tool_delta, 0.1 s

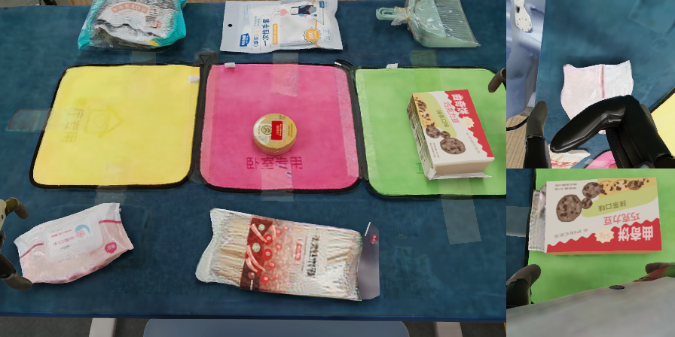R 401 618 468, -42 91 -3, -4 1 100, 104, tips 4 67 145, 4 161 145, -14 84 91, -31 83 84, -45 82 69. L -365 634 253, 39 91 12, -31 0 95, 102, tips 12 63 141, 20 157 143, 32 81 98, 42 80 77, 56 83 63. Camera 695, -3 85 52, 100 3 0

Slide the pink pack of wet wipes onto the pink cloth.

R499503519500501500500 L512503522500500500500
